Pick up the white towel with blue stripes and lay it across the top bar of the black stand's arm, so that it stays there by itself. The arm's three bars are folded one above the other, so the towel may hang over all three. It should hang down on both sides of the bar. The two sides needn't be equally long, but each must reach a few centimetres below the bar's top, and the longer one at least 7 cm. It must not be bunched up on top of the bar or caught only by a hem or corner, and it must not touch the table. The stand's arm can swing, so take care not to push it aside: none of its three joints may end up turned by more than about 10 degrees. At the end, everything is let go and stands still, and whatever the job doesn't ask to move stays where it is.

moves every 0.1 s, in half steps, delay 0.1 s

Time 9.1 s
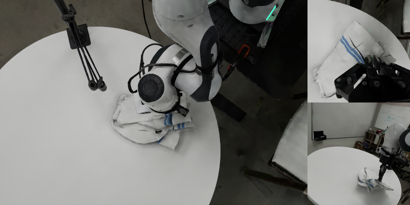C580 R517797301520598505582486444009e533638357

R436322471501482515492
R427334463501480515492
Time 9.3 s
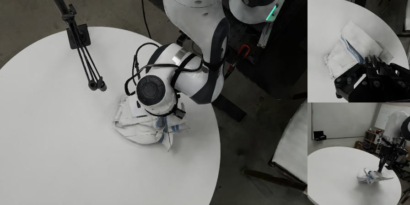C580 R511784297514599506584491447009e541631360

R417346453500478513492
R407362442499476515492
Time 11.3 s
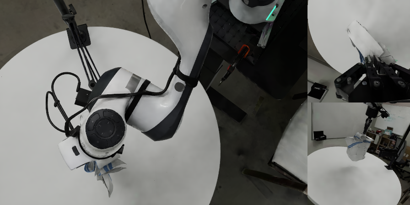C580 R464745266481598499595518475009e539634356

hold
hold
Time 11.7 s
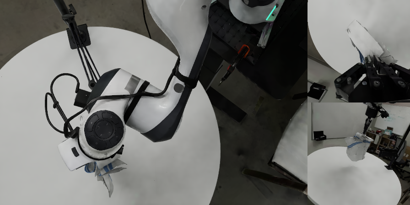C580 R464746266481598499595518475009e539634356

hold
hold
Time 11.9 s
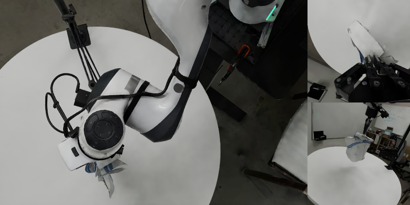C580 R464746266482598499595517475009e539634356

hold
hold
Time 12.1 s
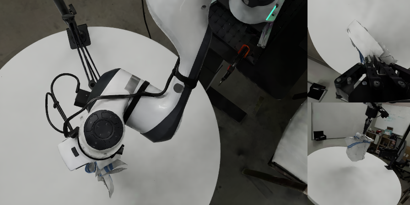C580 R464746266482598499595517475009e539634356

hold
hold
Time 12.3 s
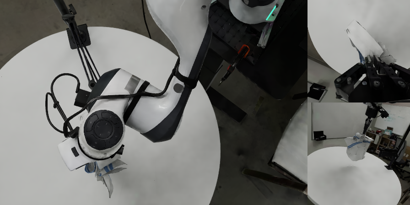C580 R464746266482598499595517475009e539634356

hold
hold
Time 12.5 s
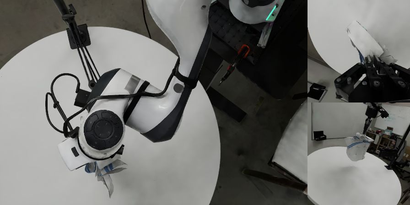C580 R464746266482598499595517475009e539634356

hold
hold
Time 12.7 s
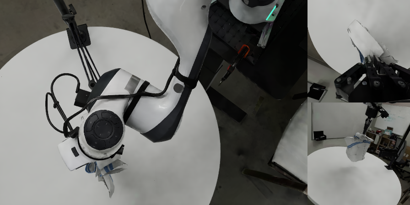C580 R464746266482598499595517475009e539634356

hold
hold
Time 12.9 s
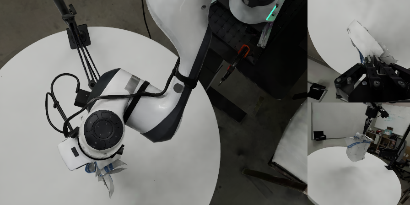C580 R464746266482598499595517475009e539634356

hold
hold
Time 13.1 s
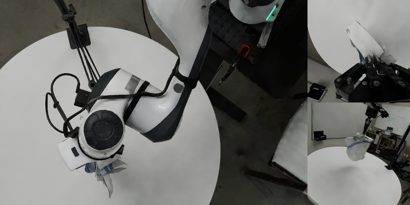C580 R464746266482598499595517475009e539634356

hold
hold
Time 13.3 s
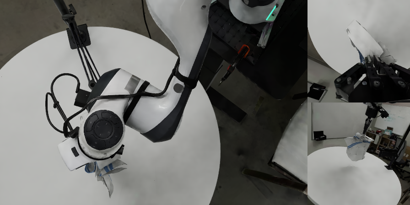C580 R464746266482598499595517475009e539634356

hold
hold
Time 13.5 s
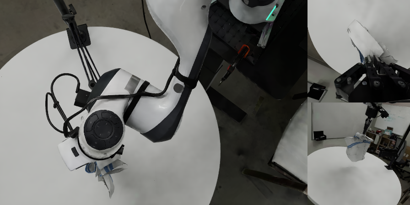C580 R464746266482598499595517475009e539634356

hold
hold
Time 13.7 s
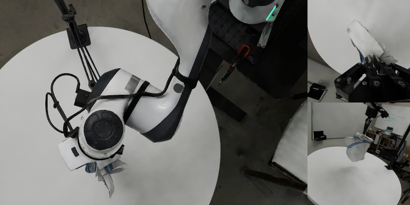C580 R464746266482598499595517475009e539634356

hold
hold
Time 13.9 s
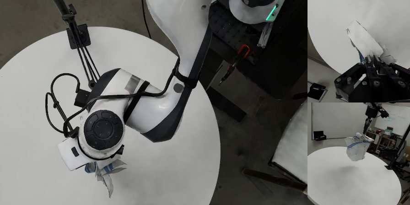C580 R464746266482598499595517475009e539634356

hold
hold
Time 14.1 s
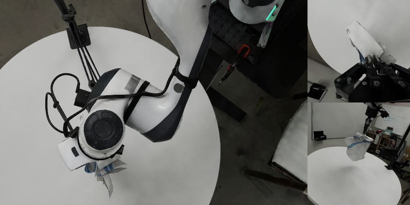C580 R464745266482598499595517475009e539634356

hold
hold
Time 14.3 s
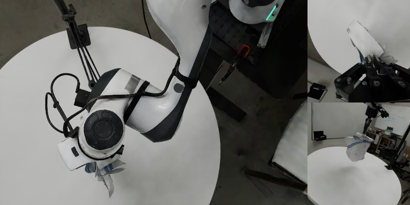C580 R464745266482598499595517475009e539634356

hold
hold
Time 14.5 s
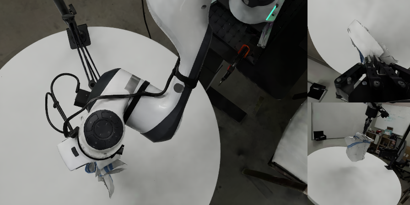C580 R464745266482598499595517475009e539634356

hold
hold
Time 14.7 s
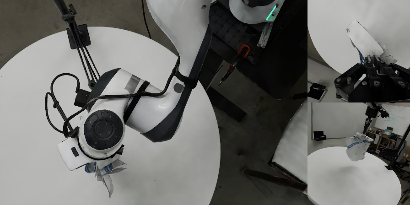C580 R464745266482598499595517475009e539634356

hold
hold
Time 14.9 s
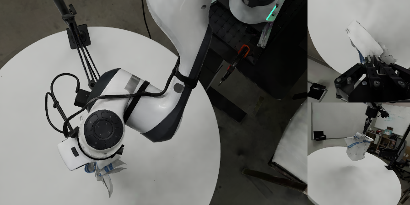C580 R464745266482598499595517475009e539634356

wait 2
R491500524499500503492
R483500544497500505492
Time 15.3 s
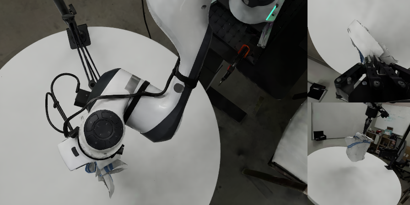C580 R464746266482598499595517475009e539634356

R470500575497498509492
R461498599493498511492
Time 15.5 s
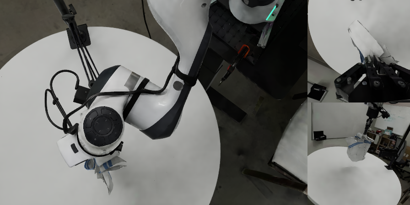C580 R463746269481598499595518475009e540633357

R454498629492498513492
R450496649492498515492
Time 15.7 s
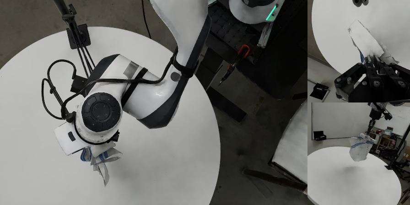C580 R458746278478598498594521475009e541630361

R451496659492498515492
R454494662492498515492
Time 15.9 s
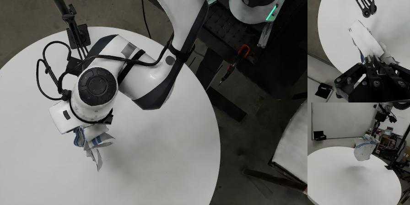C580 R454746287475597497594523474009e543628364

R462494660492498513492
R468494660494498513492
